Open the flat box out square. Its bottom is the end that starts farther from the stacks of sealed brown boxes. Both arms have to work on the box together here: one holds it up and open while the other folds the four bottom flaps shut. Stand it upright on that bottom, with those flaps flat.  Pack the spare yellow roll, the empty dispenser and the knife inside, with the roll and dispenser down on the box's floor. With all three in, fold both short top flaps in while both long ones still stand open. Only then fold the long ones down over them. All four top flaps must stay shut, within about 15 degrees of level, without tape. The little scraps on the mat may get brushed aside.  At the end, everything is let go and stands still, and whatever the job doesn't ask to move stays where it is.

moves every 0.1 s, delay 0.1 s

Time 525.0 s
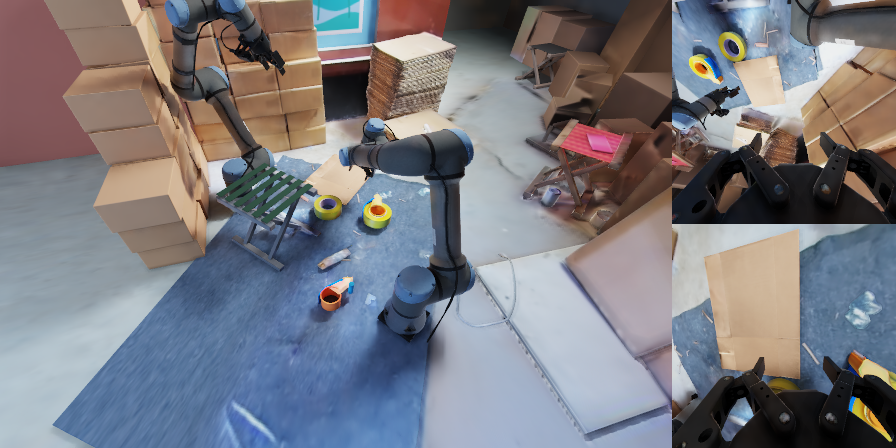C546 R515738560480596518583526450088 L437618581532587537422502563088

R440549498496498503500
R463530498497499501500
R484514499
R495503500
hold
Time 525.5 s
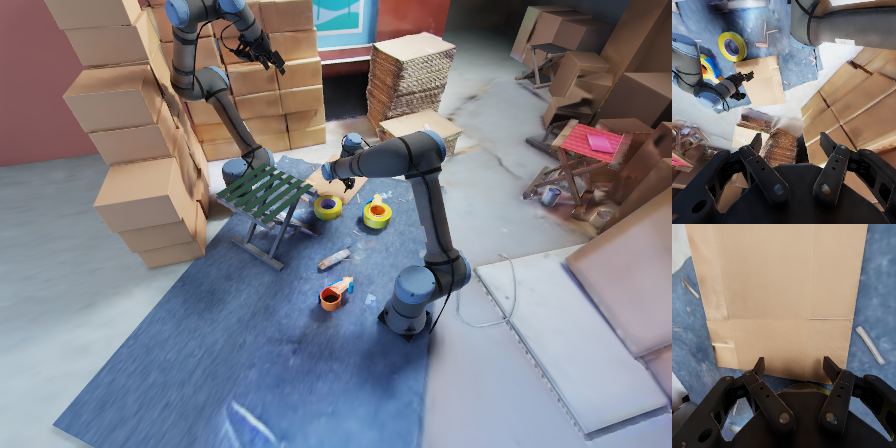C546 R499751559478597513583526450088 L437618581532587537422502563088

hold
hold
R499501500500500500460
R500502500500500500460
R500503500500500500460
R500504500500500500460
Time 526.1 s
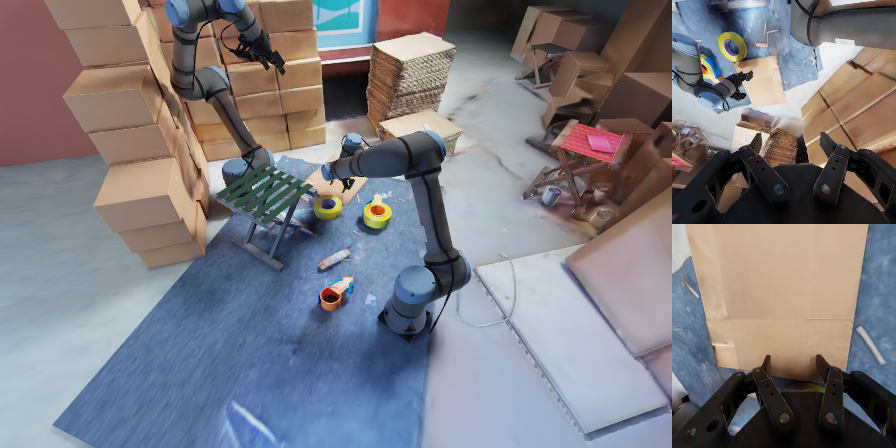C546 R499751559478597513583526450056 L437618581532587537422502563088

R500504500500500500460
R500504500500500500460
R500504500500500500470
R500504500500500500485
R500504500
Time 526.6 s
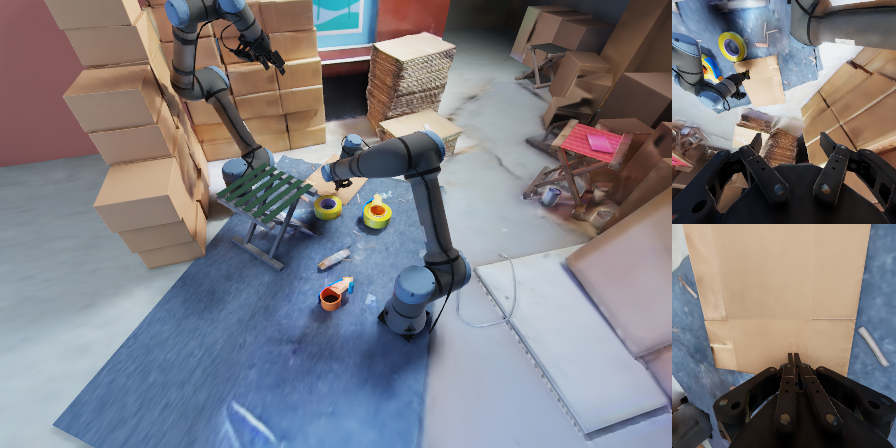C546 R499753559478597513583526450000 L437618581532587537422502563088

R500504499
R500504499
R500503499
R500503500
R501504500
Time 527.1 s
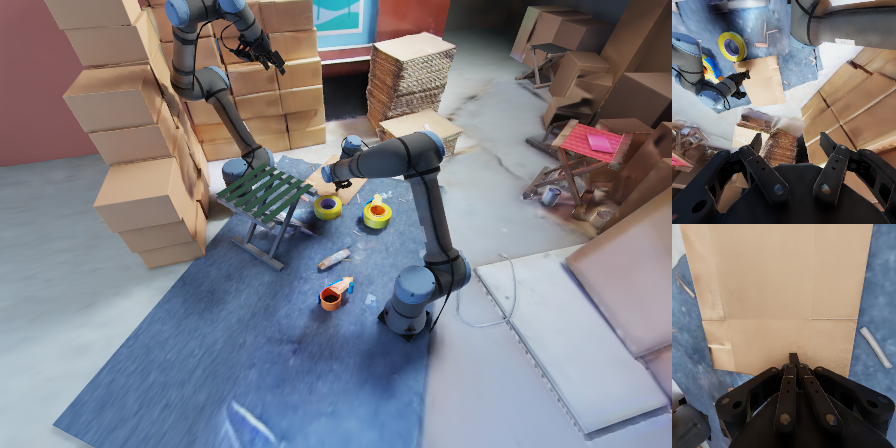C546 R499754559478597513583526450000 L437618581532587537422502563088

R501504500
R501503500
R500503500
R500504500
R500503500
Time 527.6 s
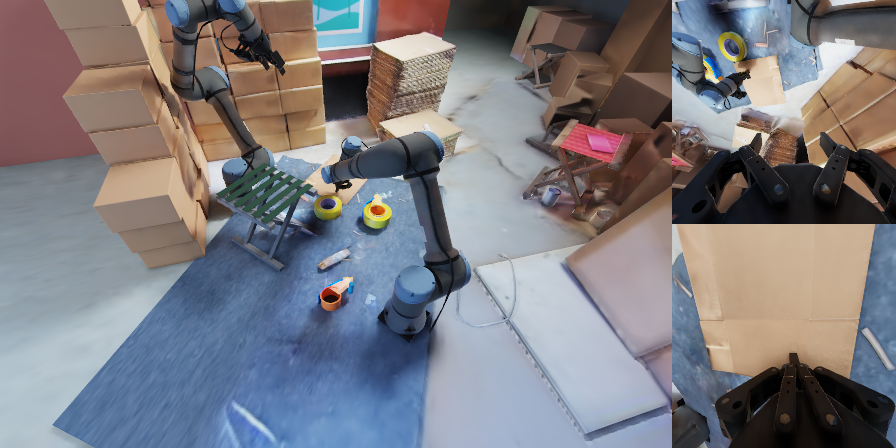C546 R499755559478597513583526450000 L437618581532587537422502563088

R501502500
R501502500
R501503500
R500503500
R500503500
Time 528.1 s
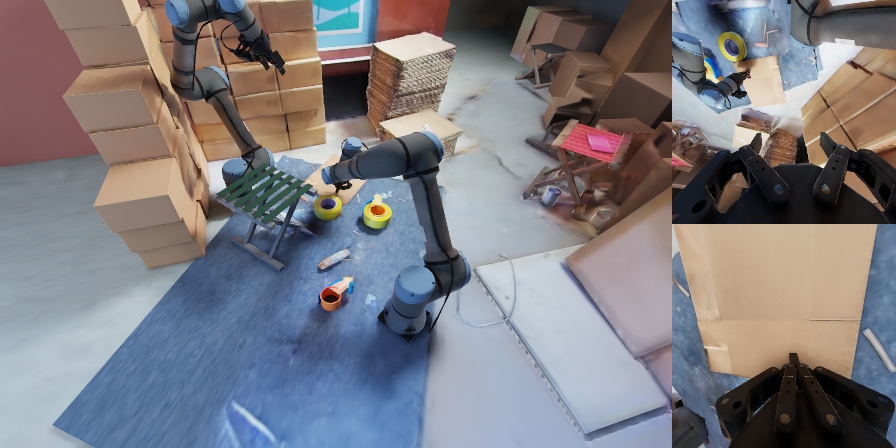C546 R499756559478597513583526450000 L437618581532587537422502563088

R500502500
R500502499
R500502499
R500502500
R500503500
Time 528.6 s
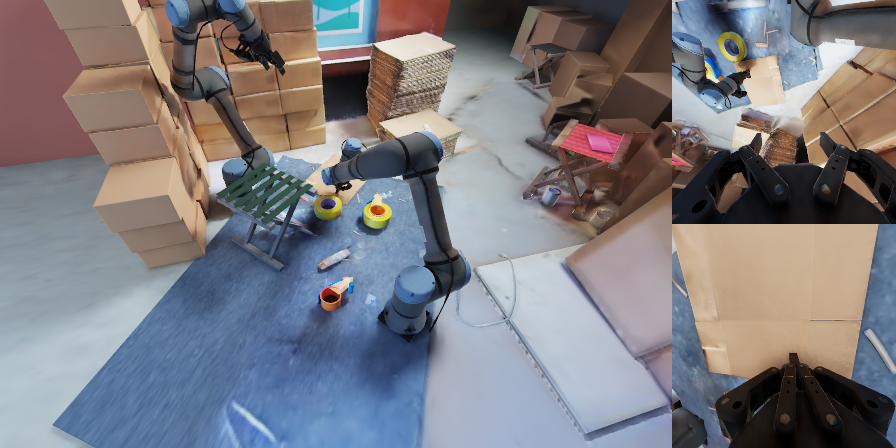C546 R499757559478597514583526450000 L437618581532587537422502563088

R500500500
R500500500
R500499499
R500498500
R500498500
R500499500
R500500500
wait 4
L502502498499498500500
L507506493498494499500
L514513486495487498500
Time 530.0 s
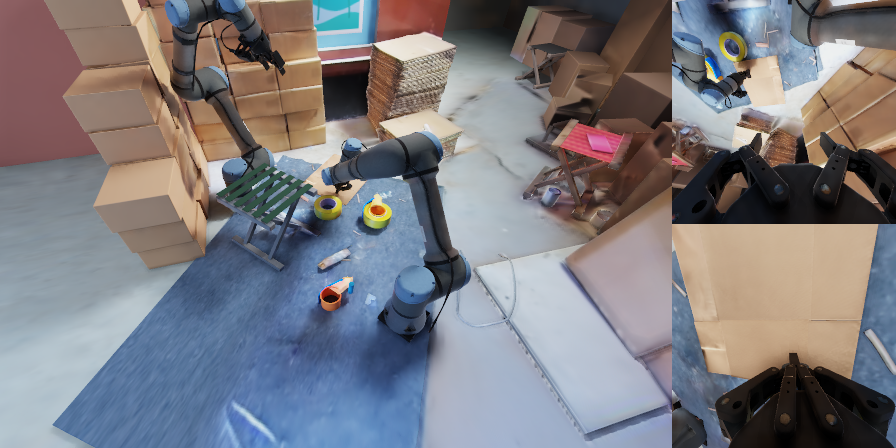C546 R499757559478597513583526450000 L437618581531587537421503561088

L522521479493480496500
L528529476491474495500
L534536474490470494500
L537543475488466494500
L539549478488463493500
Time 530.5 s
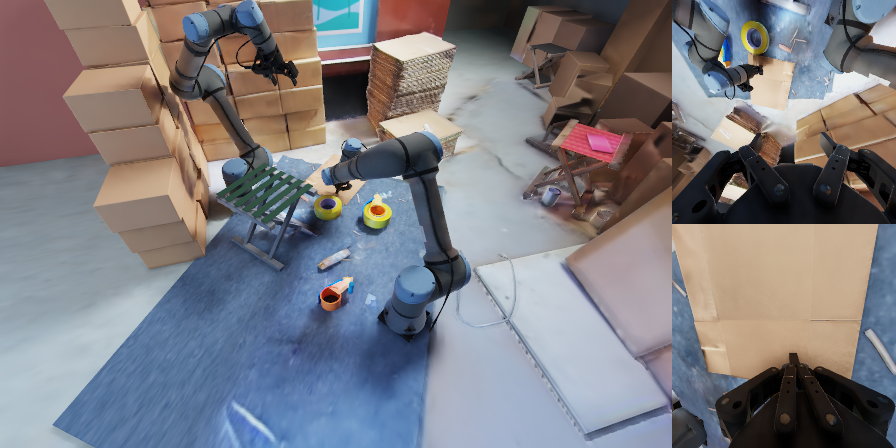C546 R499757559478597513583526450000 L449629571525590536405514529088

L539554482488462493500
L537557487489462493500
L534557491490463494500
L529555496491465494500
L524551499492469495500
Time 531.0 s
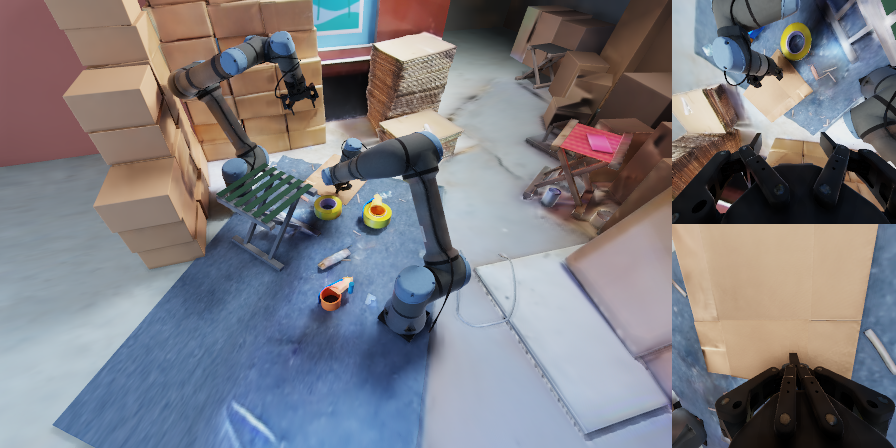C546 R499757559478597513583526450000 L467656564514594531410525464088

L519544501494474496500
L514534502495481497500
L508521501497488498500
L503509501499495499500
L501502500
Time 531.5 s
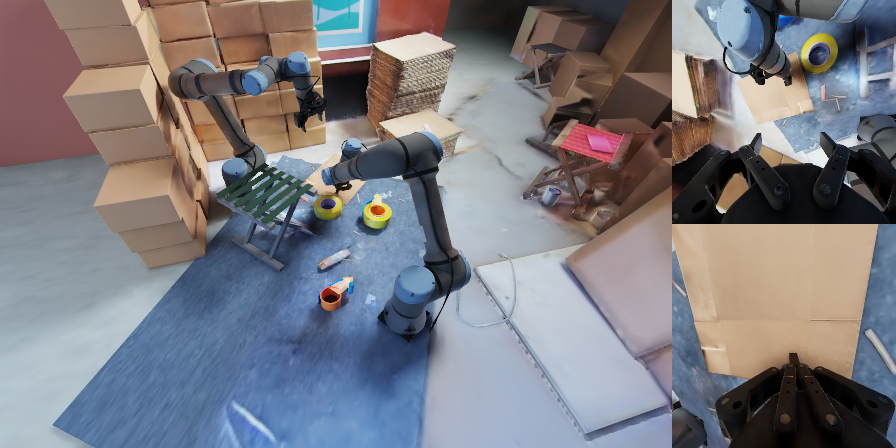C546 R499757559478597513583526450000 L472670564511596527425526439088

hold
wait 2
L501503500499498500500
L504512501498493499500
L507524503497486498500
L510537506496479497500
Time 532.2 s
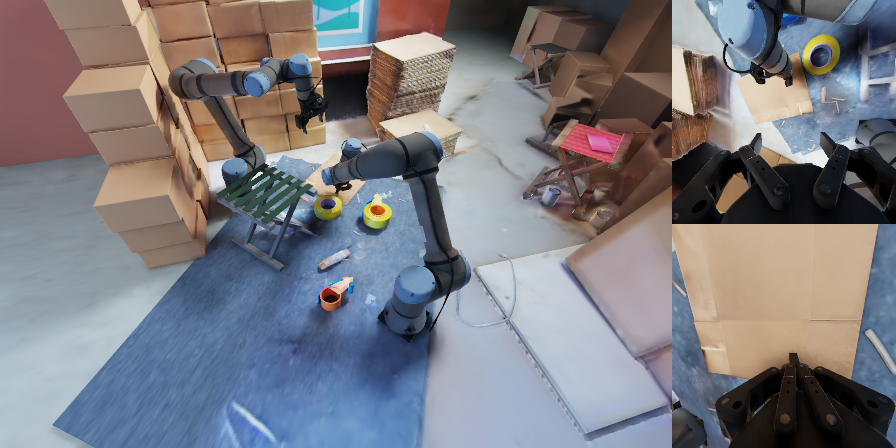C546 R499757559478597513583526450000 L473672565510596527429526435088

L511547508494473496500
L511557511493468496500
L508563514493464496500
L505567517493462496500
L500568519493461495500
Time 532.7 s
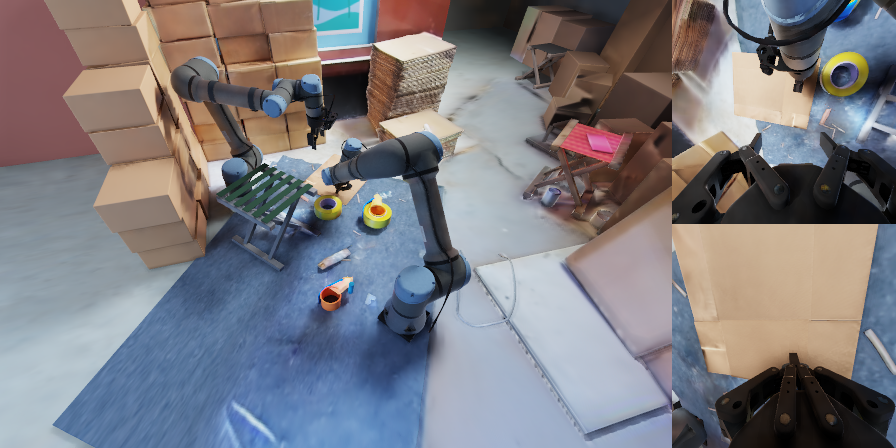C546 R499757559478597513583526450000 L478699570504598520473520406088

L496568519493461495500
L491564519493462496500
L488559518494464497500
L486551516495468498500
L486542513496473498500
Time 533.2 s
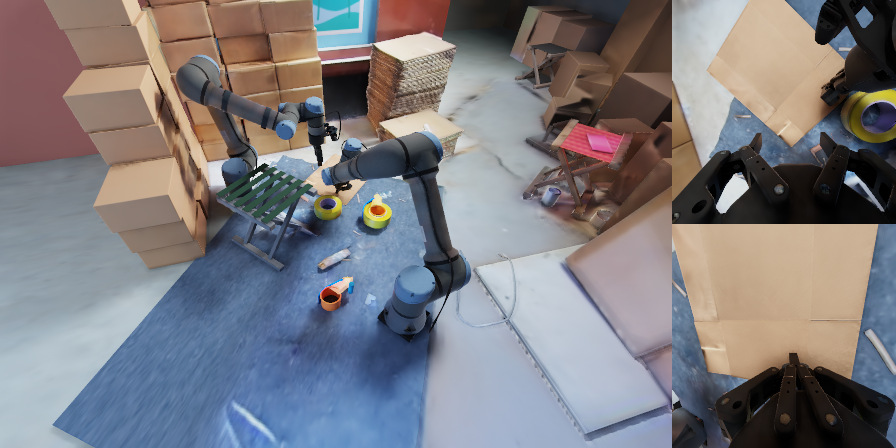C546 R499757559478597513583526450000 L474727578501599512531511406088

L488531510496480499500
L492520506498488499500
L497509503499495500500
L499503501
hold
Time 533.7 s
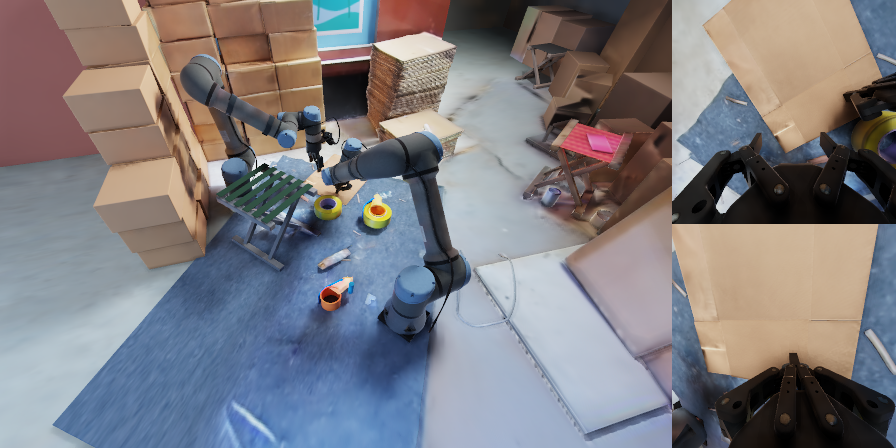C546 R499757559478597513583526450000 L471735580500600508548507413088

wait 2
L499505500499496500500
L497519499498488499500
L493537499496477499500
L488550498495469499500
L484551498495466499500
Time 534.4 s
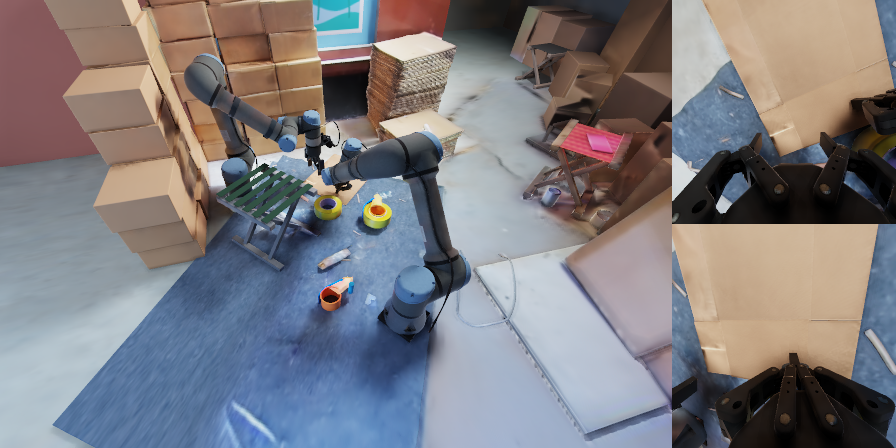C546 R499757559478597513583526450000 L470743580500600505563504423088

L483544497496470499500
L487529498497479500500
L493514499498490500500
L498504500
hold
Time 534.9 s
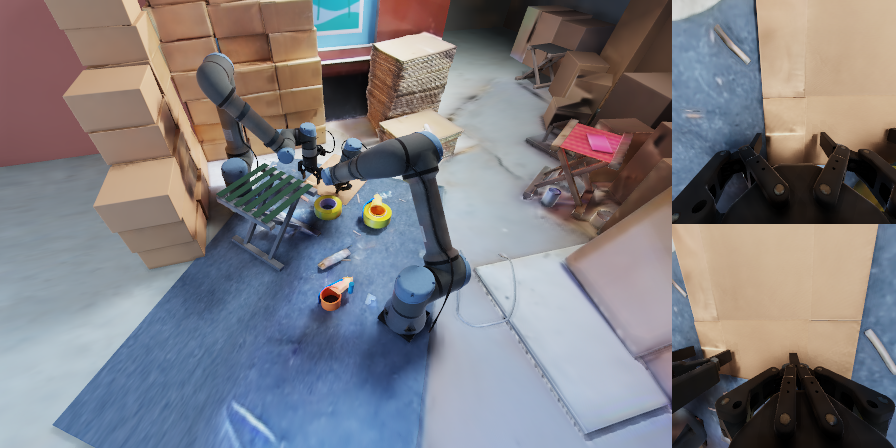C546 R499757559478597513583526450000 L465758579500600500586500449088

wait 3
L499502500
L499503500
L499503500
L500502500
L500503499500499500500
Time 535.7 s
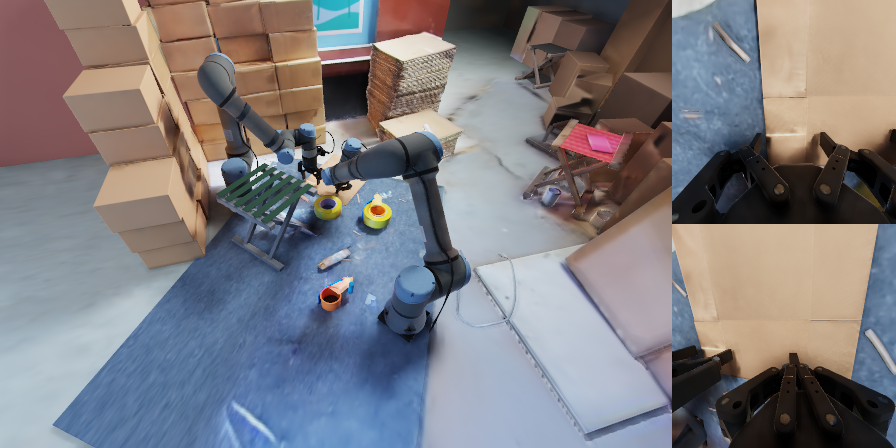C546 R499757559478597513583526450000 L464759579500600500586500449088

L500503499
L500503499
L500502500
L500503500
L500503500
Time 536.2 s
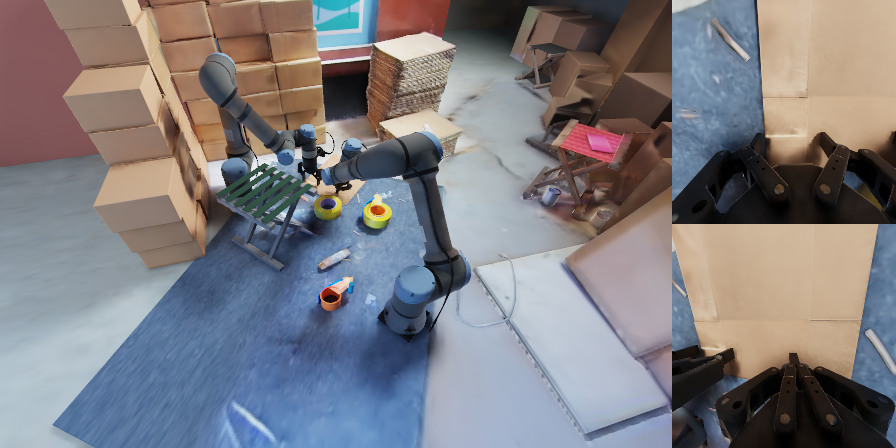C546 R499757559478597513583526450000 L464760579500600500586500450088

L500503500
L500502500
L500502500
L500503500
L499503500
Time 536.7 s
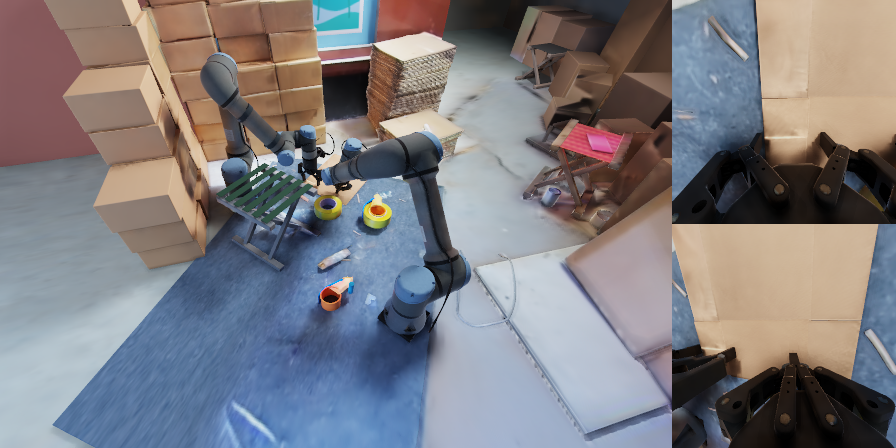C546 R499757559478597513583526450000 L465761579500600500586500450088

L500500500
L500500500
L500499500
L500499500
L500497500
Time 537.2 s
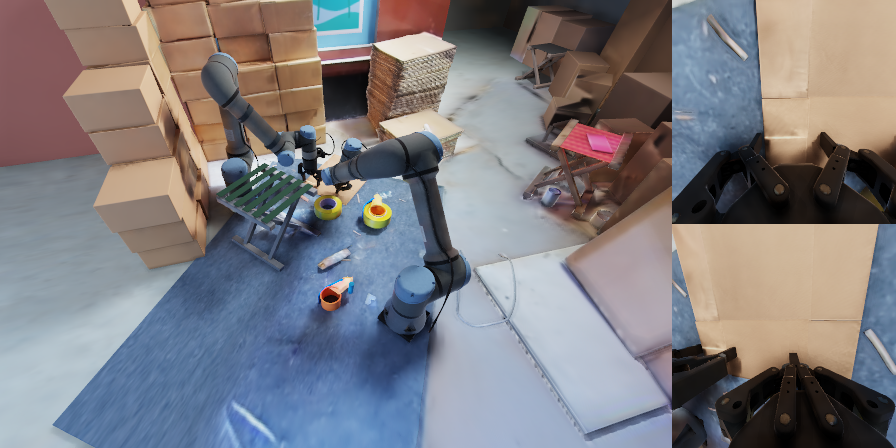C546 R499757559478597513583526450000 L464761579500600500586500450088

L500497500
L501497500
L501498500
L503497499499500497500
L504497498497500494500
